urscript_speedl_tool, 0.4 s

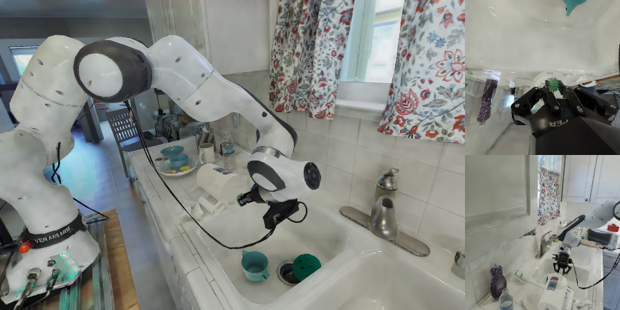R -1 472 707, -50 58 65, -79 0 -61, 29. Camera 532, -3 39 92, 100 8 0

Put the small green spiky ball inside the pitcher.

speedl(in_tool([-0.027, -0.006, 0.086, 0.00, 0.00, 0.00]), a=5)
rq_move(255)
